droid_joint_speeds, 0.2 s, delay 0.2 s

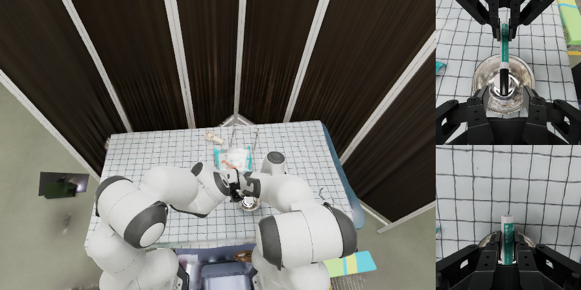R joints -26 -11 29 -161 11 150 34, 373 -248 111, 0 0 -100, -100 -6 0, 14. L joints 16 9 -60 -144 -71 163 66, 363 -125 133, 3 -58 -82, -100 -6 1, 45. Camera -112 -28 1234, 57 0 -82, -2 -100 -2

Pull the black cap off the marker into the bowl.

[0.00, 0.00, 0.00, 0.00, 0.00, 0.00, 0.00, 1.00, -0.11, 0.17, 0.06, 0.06, 0.02, 0.15, 0.02, 0.47]
